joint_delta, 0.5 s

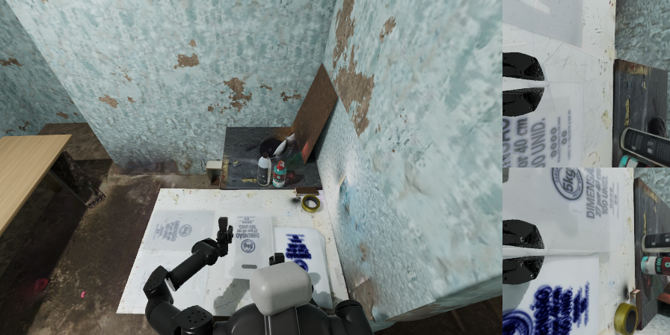R joints 9 -15 34 -126 -39 41 -57, 398 -69 86, 76 -4 -65, -5 -100 0, 9. L joints -44 47 -67 -95 84 16 43, 592 192 94, 77 -6 -64, -7 -100 1, 9. Camera -59 78 1353, 67 -3 -75, -5 -100 0

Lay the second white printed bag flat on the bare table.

R452509546559489461476491 L498505499541491498461491
